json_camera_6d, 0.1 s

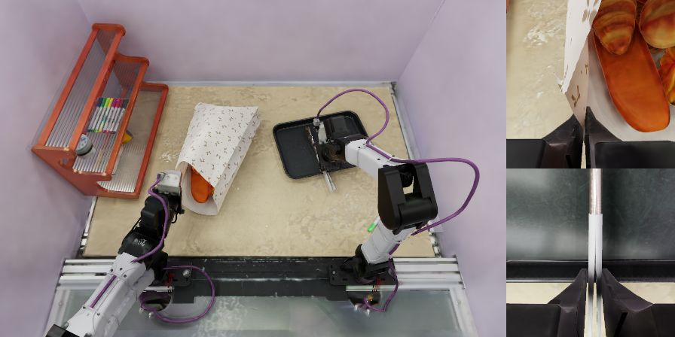R 244 -5 1068, -9 8 99, 97 -20 11, 13. L -236 68 960, 8 -64 76, 99 14 1, 3. Camera 977, 0 -47 -88
{"right": {"position": [0.244, -0.005, 1.068], "rotation": [-0.203, -0.977, 0.062, 0.975, -0.196, 0.107], "gripper": 0.013}, "left": {"position": [-0.236, 0.068, 0.960], "rotation": [0.115, -0.755, -0.646, 0.990, 0.142, 0.011], "gripper": 0.003}}

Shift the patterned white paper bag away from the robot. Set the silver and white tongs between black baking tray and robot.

{"right": {"position": [0.245, -0.022, 1.032], "rotation": [-0.205, -0.976, 0.072, 0.975, -0.197, 0.105], "gripper": 0.000}, "left": {"position": [-0.235, 0.058, 0.946], "rotation": [0.117, -0.748, -0.654, 0.990, 0.137, 0.021], "gripper": 0.000}}
